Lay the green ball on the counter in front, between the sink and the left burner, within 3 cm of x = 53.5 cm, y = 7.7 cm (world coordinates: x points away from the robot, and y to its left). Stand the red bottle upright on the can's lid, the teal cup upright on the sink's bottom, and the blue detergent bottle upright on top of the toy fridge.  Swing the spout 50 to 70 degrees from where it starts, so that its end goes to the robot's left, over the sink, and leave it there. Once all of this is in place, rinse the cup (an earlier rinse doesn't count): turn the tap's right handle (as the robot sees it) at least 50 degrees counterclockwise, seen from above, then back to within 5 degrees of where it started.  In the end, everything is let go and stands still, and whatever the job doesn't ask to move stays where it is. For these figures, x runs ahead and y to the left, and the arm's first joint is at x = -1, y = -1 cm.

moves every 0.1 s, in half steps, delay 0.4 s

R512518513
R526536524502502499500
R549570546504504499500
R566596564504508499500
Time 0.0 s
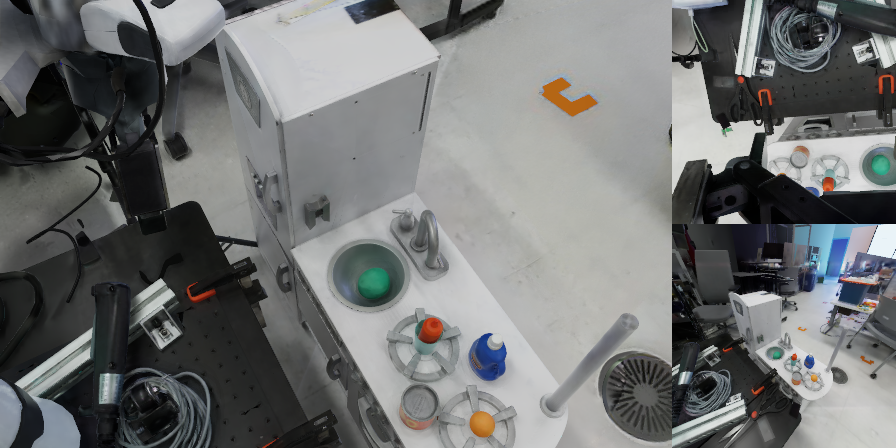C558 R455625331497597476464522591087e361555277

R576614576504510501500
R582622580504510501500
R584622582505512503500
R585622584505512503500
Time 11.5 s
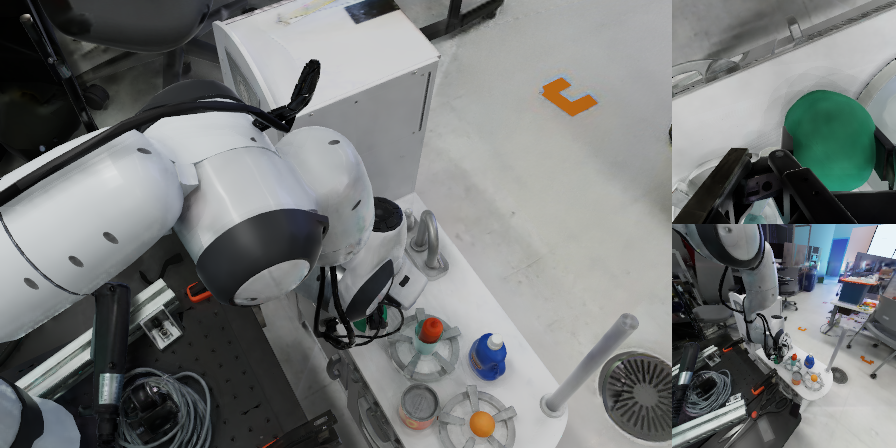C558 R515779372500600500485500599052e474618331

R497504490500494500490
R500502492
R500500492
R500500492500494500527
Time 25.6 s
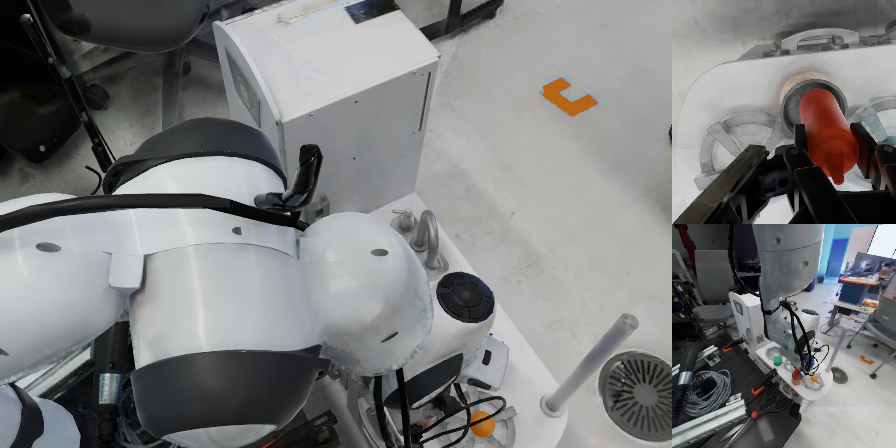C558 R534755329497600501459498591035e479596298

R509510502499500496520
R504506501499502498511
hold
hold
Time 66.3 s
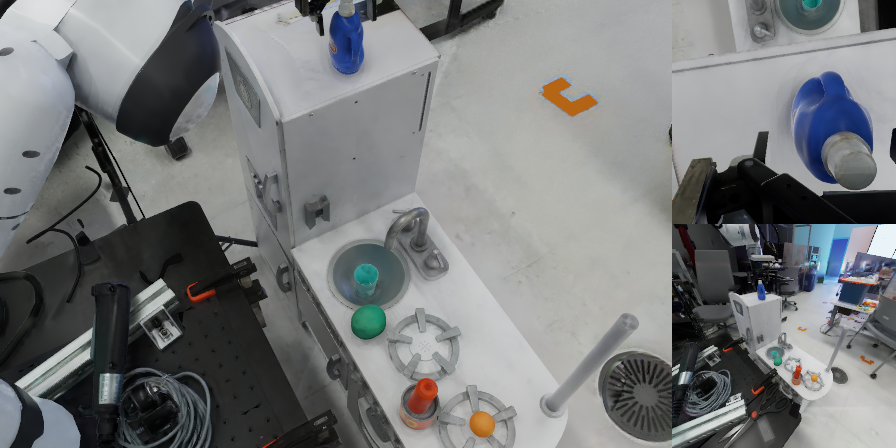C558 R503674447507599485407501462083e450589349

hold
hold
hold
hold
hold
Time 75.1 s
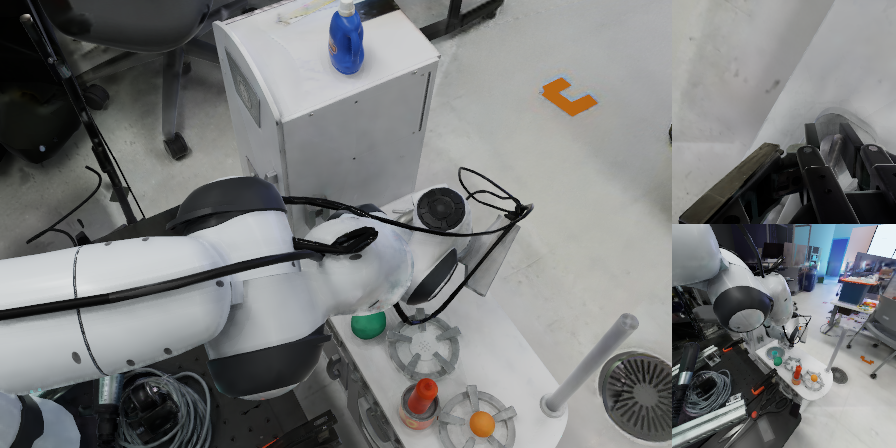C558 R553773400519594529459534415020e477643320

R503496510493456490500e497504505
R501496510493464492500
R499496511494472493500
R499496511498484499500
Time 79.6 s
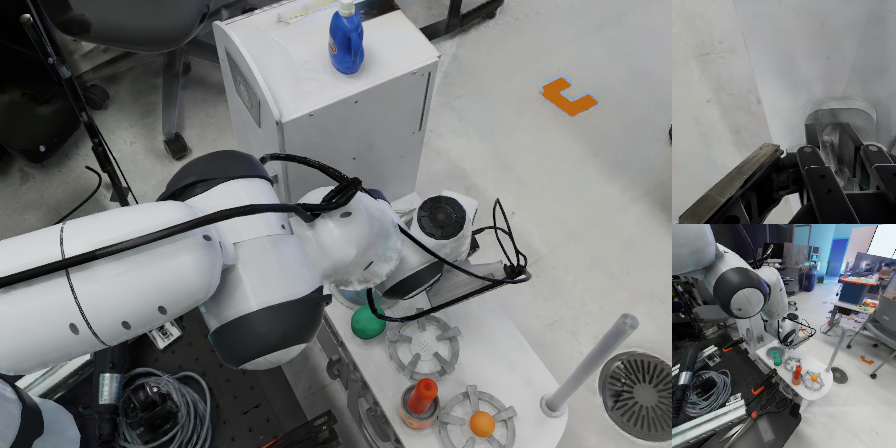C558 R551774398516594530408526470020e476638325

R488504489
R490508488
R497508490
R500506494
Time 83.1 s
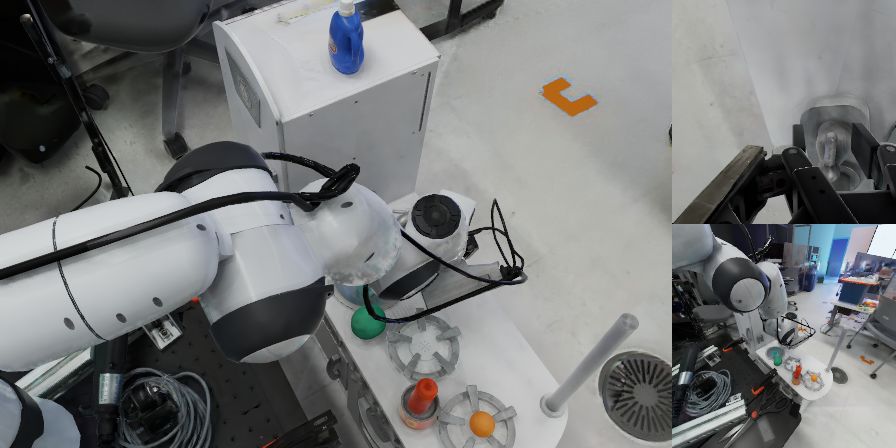C558 R550773397518594529408526472037e476635326

hold
R499470496
R501444496
R501408483500500500516
R498382465499500502516
R498376442499500502536
R496378422499502504526
R488400422499502504534
R480418431500500506528
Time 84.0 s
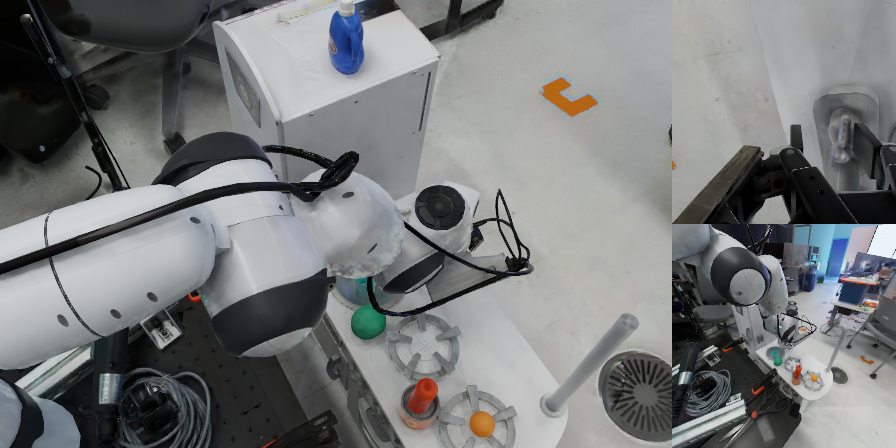C558 R553764398519594530409528471049e477628325

R470448455500498506519
R467470474500496506510
R468486489
R474492495
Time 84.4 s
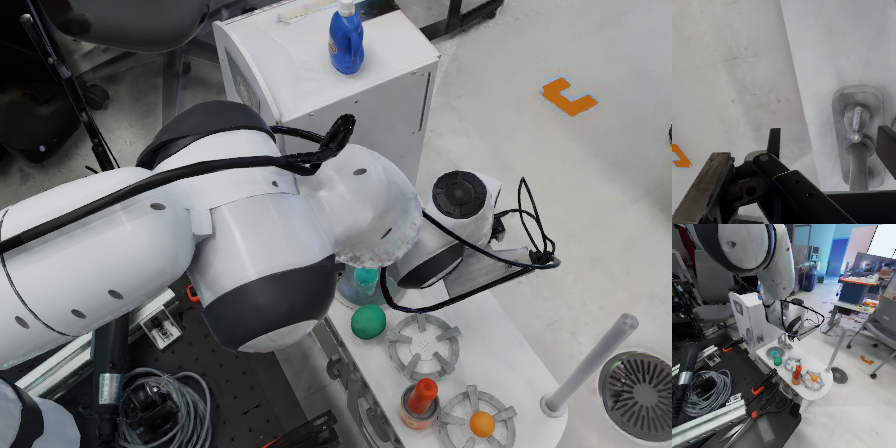C558 R557749389520594529408528472077e478615320

R478494496
R484494494
R488492493
R492492494
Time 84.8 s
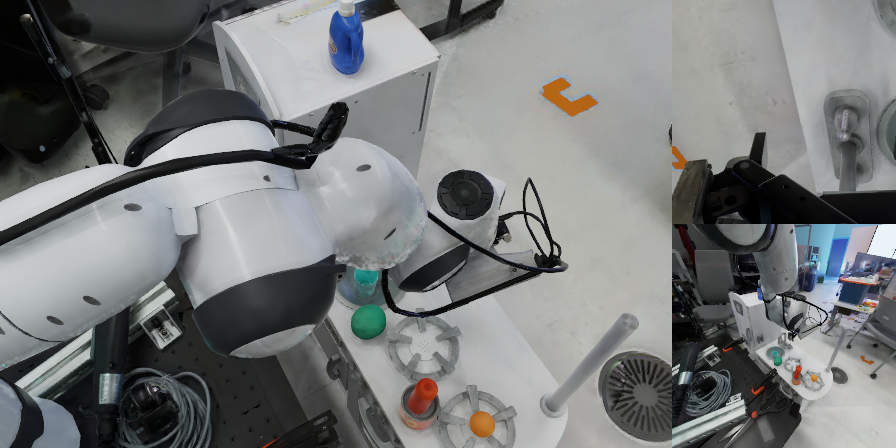C558 R555746387518594528408527472087e478609317

R497494497
hold
hold
R501502504
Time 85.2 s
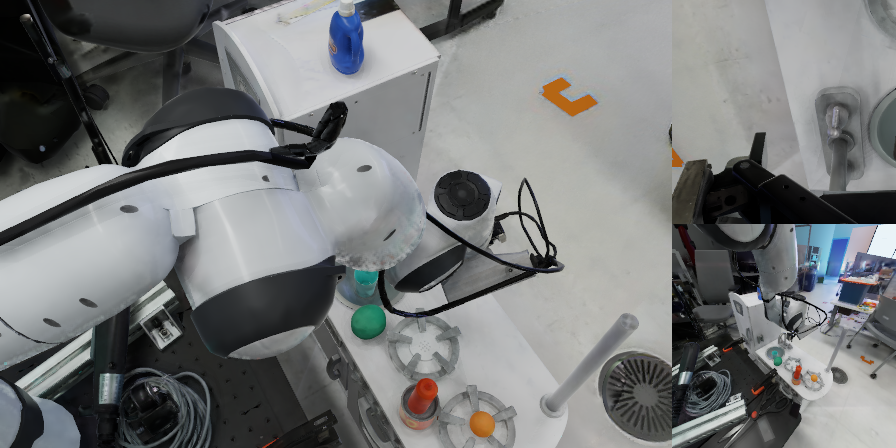C558 R553746386517594529408525471087e478608316

R503502503
R503502503
R503502503
R503502503
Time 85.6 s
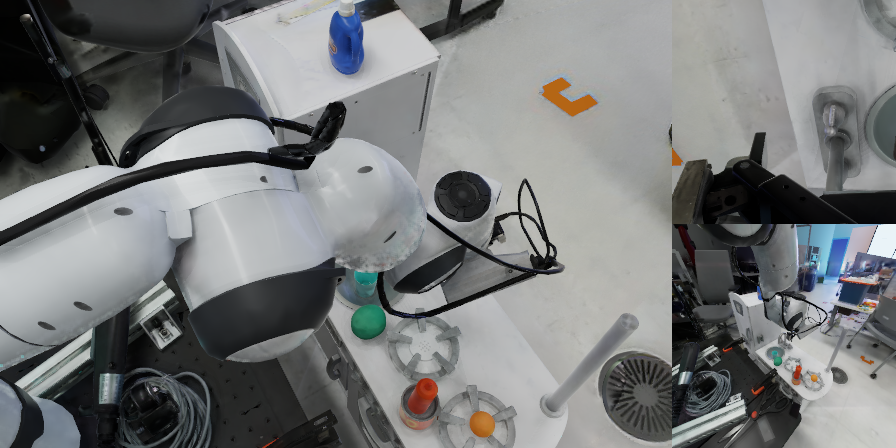C558 R552745386517594529408526471087e479607316

R503502503
R503502503
R503502503
R502502501
R502502501
R502504501
R502504501
R502504501
R502504501
R502504501
R502504501
hold
R504502501
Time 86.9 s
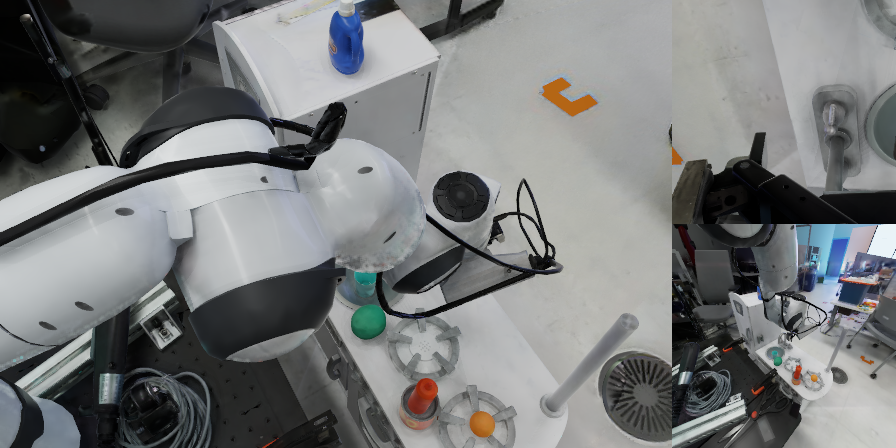C558 R552745386517594529408526471087e479607316

done
